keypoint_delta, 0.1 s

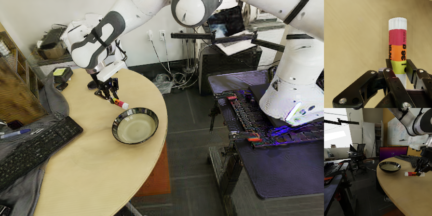R -301 575 665, 18 98 -12, -51 -1 -86, 29. Camera 634, -8 70 71, 99 11 0

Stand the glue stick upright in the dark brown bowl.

R541419481457506492482507544
